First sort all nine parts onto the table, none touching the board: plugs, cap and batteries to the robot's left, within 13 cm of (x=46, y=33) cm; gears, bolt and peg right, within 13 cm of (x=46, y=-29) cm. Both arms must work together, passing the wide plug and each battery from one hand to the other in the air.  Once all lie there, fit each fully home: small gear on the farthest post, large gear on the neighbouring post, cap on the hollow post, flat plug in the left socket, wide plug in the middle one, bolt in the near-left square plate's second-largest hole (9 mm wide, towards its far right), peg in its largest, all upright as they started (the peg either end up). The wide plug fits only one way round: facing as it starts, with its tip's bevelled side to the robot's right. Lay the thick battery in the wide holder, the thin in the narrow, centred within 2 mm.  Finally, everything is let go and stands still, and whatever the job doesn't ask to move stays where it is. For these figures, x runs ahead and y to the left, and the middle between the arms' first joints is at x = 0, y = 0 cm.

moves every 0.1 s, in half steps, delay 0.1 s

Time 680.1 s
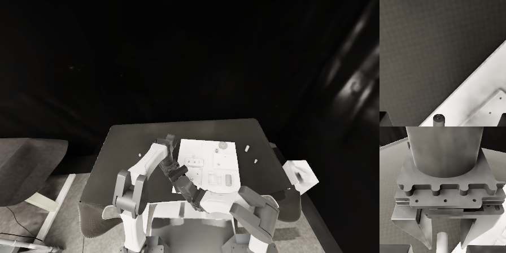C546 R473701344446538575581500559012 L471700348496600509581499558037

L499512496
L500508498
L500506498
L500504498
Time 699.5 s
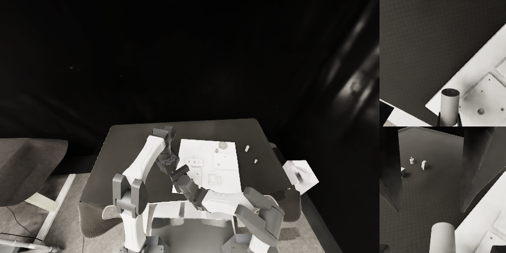C546 R477701343449543575582498557030 L471683347495600507581500558055

R474488502508496511490
R478490502506496509490
R482488501505498507490
R490490502503500506490
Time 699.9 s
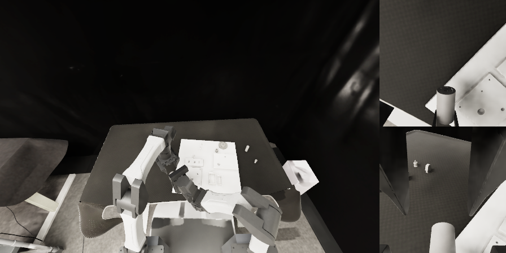C546 R474701343447540575581499559030 L471683347495600507581500558055

R494492503
R498496502
hold
hold
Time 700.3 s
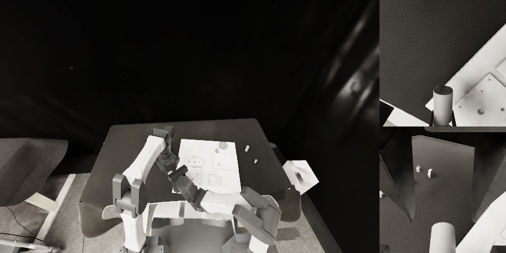C546 R473699343445538575581500559030 L471683347495600507581500558055

R502504500
R502504500
R502504500
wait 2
L500504502
L500508502
L498520502
L498530500
L498540500
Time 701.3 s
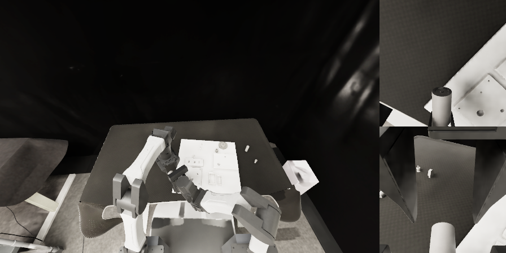C546 R473699343445538575581500559030 L471685347495600507581500558055

L499542504
L499542508
L499540508
L499528508
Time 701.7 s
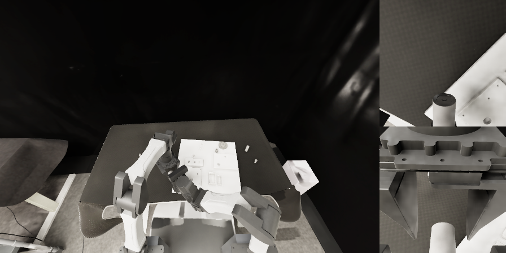C546 R473699343445538575581500559030 L471692347494600506581501558055

L501524508
L501520508
L501518504
L500518502
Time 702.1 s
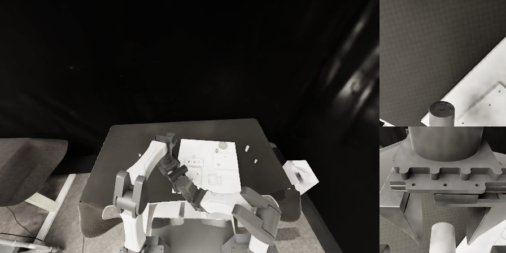C546 R473699343445538575581500559030 L471695347495600507581500558055

L500518500
L500518500
L500518498
L500516498
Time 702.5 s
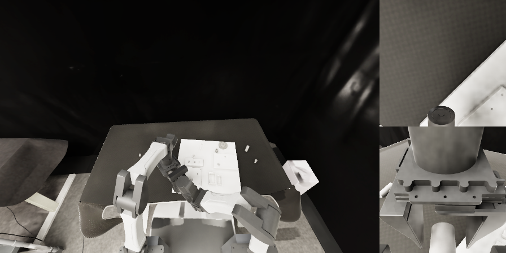C546 R473699343445538575581500559030 L471698347495600507581500558055

L500514500
L500510498
L500506500
L500506498
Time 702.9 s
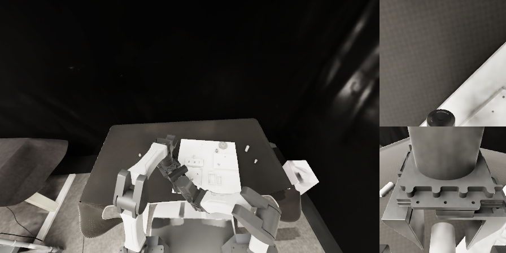C546 R473699343446538575581500559030 L471699348495600508581500558055

L497504496
L497504496
L497504496
L497502496
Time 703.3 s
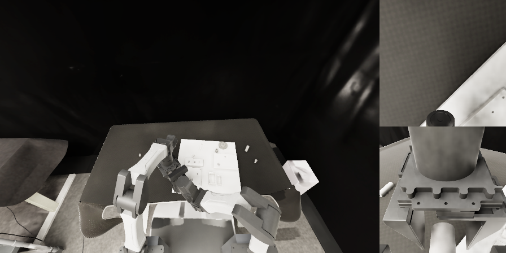C546 R473700343446538575581500559030 L471700348495600508581500558055

hold
hold
L500498500500500500482
L500496502500500500482
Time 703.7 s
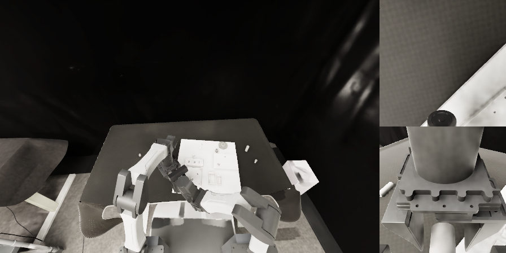C546 R473700343446538575581500559030 L471700347495600507581500558050

L500498502500500500487
L501498504
L501496504500500500495
L500496502
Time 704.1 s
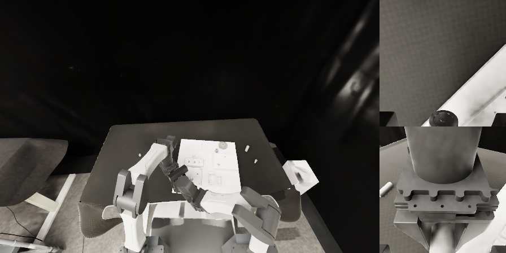C546 R473700343446538575581500559030 L471700347495600507582500558032

L501496504
L501498504
L500498502500500500468
L501496504500500500468
L500498502500500500470
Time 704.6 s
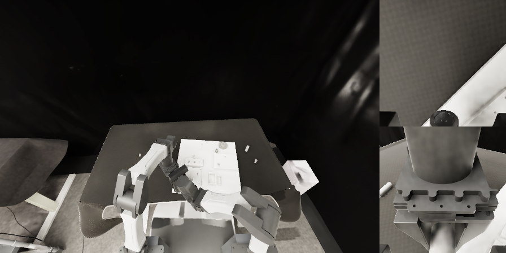C546 R473699343446538575581500558030 L471700347494600507582500558030

L502498502500500498471
L502500500500500498471
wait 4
R500498500500498500525
R500494502500498500525
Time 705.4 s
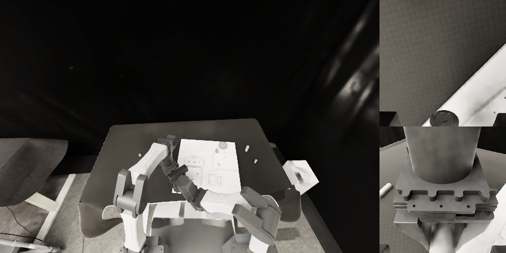C546 R473699343446538575581500558030 L471700347494600507582500558030

R500496502500498500524
R500496502
R504496499
R506496497
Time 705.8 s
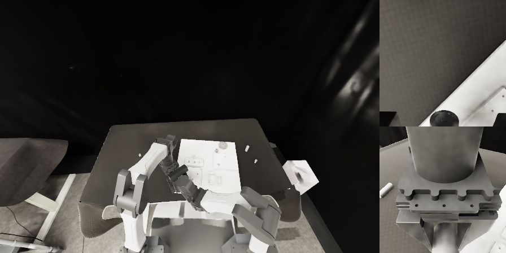C546 R473699343446538575581500559053 L471699348496600507582499558030

R512496488
R521496480
R537490478500502498500
R549482477
R564464495500508502485 L490496502
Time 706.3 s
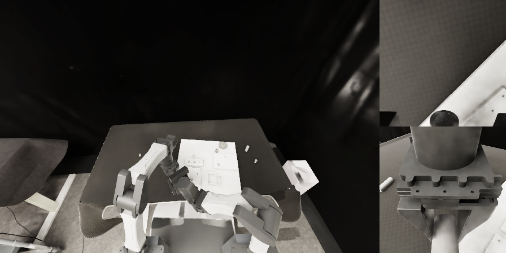C546 R475701341446540574581499559053 L471699347496600507582499558030

R577460509500510500485 L485490505500502502490
R588466528498514498500 L473484507500508502490
R595476543495516495506 L459476511500512502490
R586488538495514493500 L451476508498512502490
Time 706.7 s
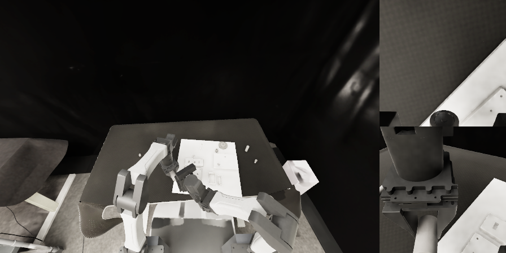C546 R484693344449537577584501555039 L471698349496600509583498556030

R581494537493512493500 L440476506496516503490
R580492539495510493500 L433478501494520503490
R583484547495510493500 L429476502492524503490
R582480551497510494500 L421482503492528503490
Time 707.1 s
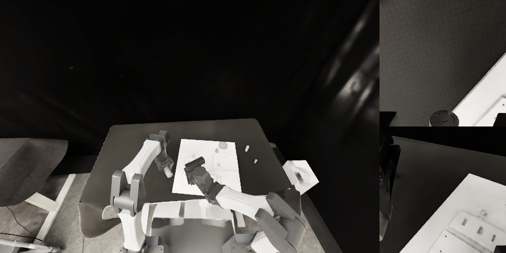C546 R498694352458543580589501545037 L461694353496599512586497551030

R576476554499508496500 L419488504490530504490
R570470555502508498500 L417492502490532504490
R547472539 L442496496490526502490
R547476539502504498500 L444502495490526502490
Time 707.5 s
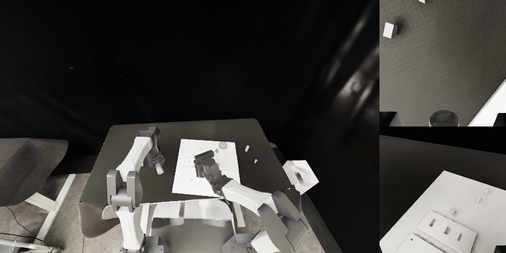C546 R509693361465545582592501538037 L448692357495599512591499542030

R554484544499506496500 L443506498492528499490
R566488554499508494500 L432510504492528499490
R556494543499506494500 L445508499492520499490
R555508539497506492500 L447516501494522501490
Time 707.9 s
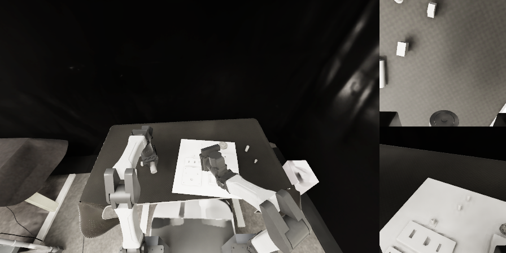C546 R518690369470544585595502532037 L439694358496599511594500533030

R557516539495506493500 L449522501494524501490
R560516545495506493500 L448528505494524499490
R572518553495510495500 L443538512496520501490
R570520555495510495500 L446542515500520500490
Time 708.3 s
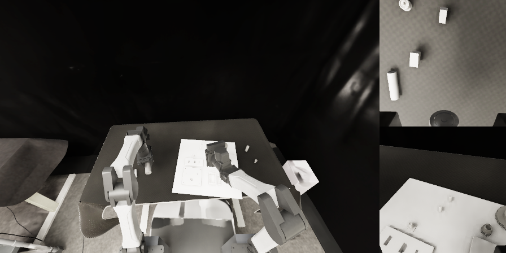C546 R525693374474547585596501528037 L434697358497600507597501526030

R556518545497506494500 L460536517504518499490
R551522538497506494500 L470538517504516499490
R544520533 L476542512502512500490
R538516534499504496500 L481546505498510500490
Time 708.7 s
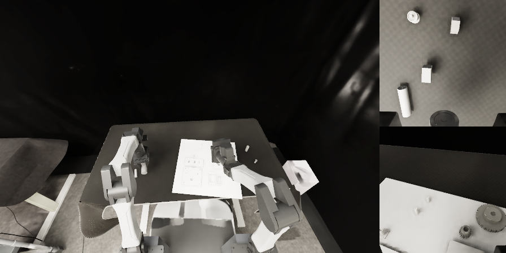C546 R534698381480550584597501522037 L427701361497600509598501519030

R536512532 L484546499498508498490
R529504529 L486540498498506498490
R525502528506502497500 L487534498
R520496525508502497500 L490528500
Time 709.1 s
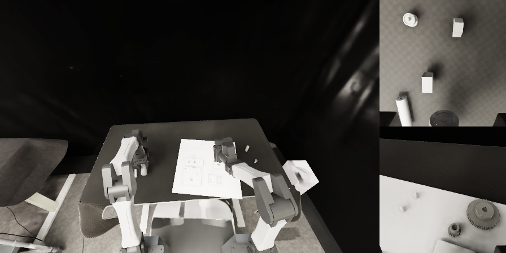C546 R538702383482553583598501520037 L426705361498600509599501516030

R517490526510500498500 L493530497
R519486525510500498500 L493532495
R519484527510502498500 L493532493
R517484526510502498500 L493532495
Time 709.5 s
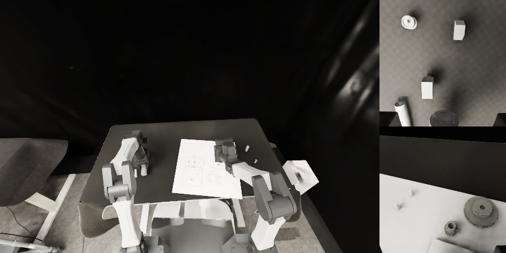C546 R539704384483554582598502520037 L426708362498600509599501516030

R512482522510500498500 L493532495
R511482518510500498500 L493528495
R511482518510500498500 L495526493
R511482518510500498500 L495522495
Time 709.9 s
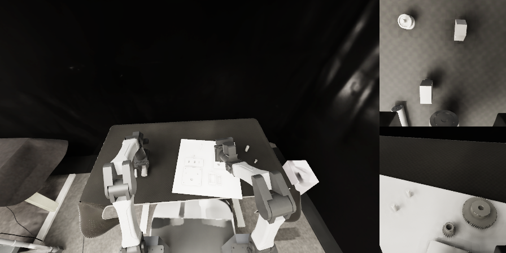C546 R540704385483554583598501519037 L426710362498600509599501516030

R509484517510500498500 L495518493
R504488513508500499500 L495518493
R501494508 L495516493
L495516493
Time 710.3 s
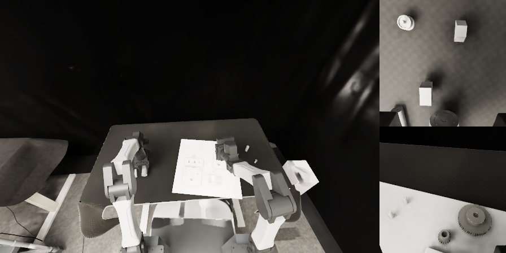C546 R541702387484550585598500519037 L426710362498600509599501516030

L495514493
L495510495
L498504498
hold
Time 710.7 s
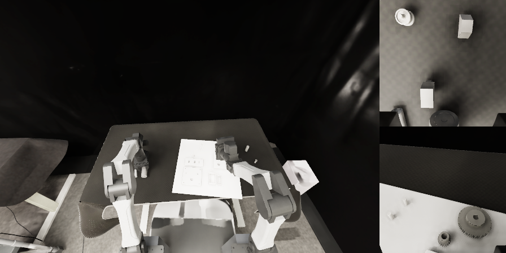C546 R541701387484550585598500519037 L425712361498600508599500515030

hold
R500502500 L500498500500500500522
R499502504 L500498500500500500522
R498504513 L500494500500500502521
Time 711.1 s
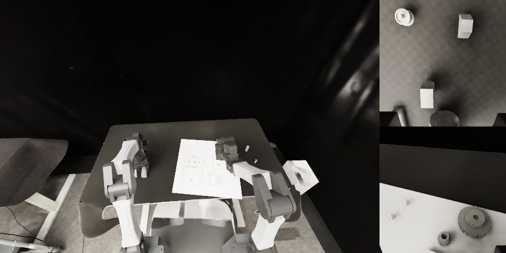C546 R541701387484550585598500519037 L425712361499600508599500515039

R497504521 L500488500
R497506529 L500484500
R496508533 L500480500
R496508535500500500500 L500468500
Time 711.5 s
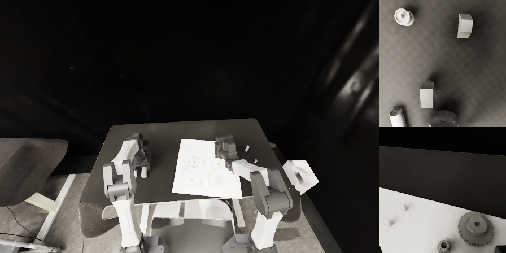C546 R540702392484549585598500519037 L425712361499600508599500515051

R496510533 L500456500
R496514527500500500500 L500440498
R498514523 L501428494500500502500
R498520513 L500424488502498502500
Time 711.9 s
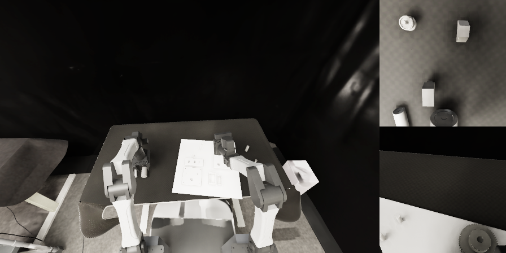C546 R539703398484548586598500519037 L425709362498600509599500515051

R499520508 L499422482506498501500
R499520504 L496426478513498504481
R500520502 L492424479521496505481
R500520500500500500500 L488438476529494505493
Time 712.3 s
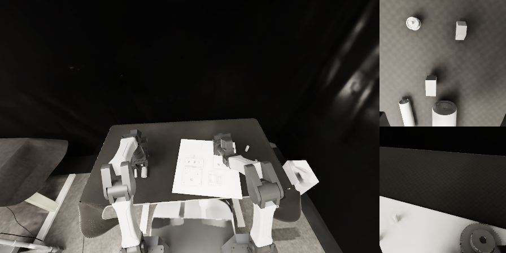C546 R539707399484549586598500519037 L425703360498599511599500516023

R501520496498500498500 L483456483538494508509
R501520494 L480468491544492509500
R501518492 L478470502550492510500
R501516492 L475468510557492513500
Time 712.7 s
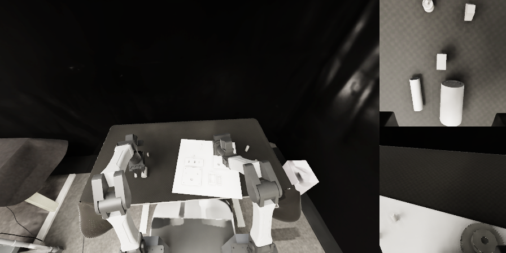C546 R539708400484549586598500519037 L423702353496598521598500518032

R501512492 L474466515561492514500
R501514492 L474466515561492514500
R503514491 L473466519564490516500
R503514491 L471470519562490516500
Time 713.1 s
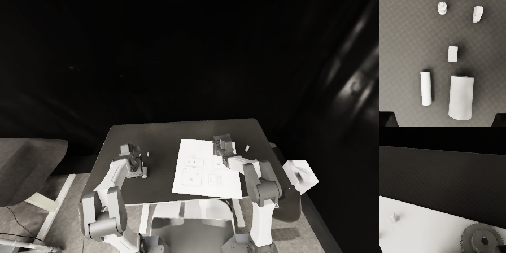C546 R539708400484549586598500519037 L421704348490589544597500523032

R503514491 L473472519559490514500
R502514489 L476466524547492512500
R502514489 L478466526542494511500
R501512492 L482466525539494512500
